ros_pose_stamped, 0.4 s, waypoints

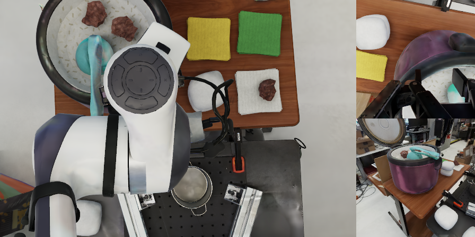R 440 97 244, 12 6 -99, -24 97 2, 47. Camera 328 50 1003, 7 -2 -100, 0 -100 2
pose: {position: {x: 0.4401, y: 0.0969, z: 0.2439}, orientation: {x: -0.121, y: 0.990, z: 0.020, w: 0.064}}
gripper: {position: 0.0473}

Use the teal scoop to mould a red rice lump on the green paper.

pose: {position: {x: 0.4118, y: 0.1619, z: 0.2656}, orientation: {x: -0.086, y: 0.982, z: 0.014, w: 0.166}}
gripper: {position: 0.0475}
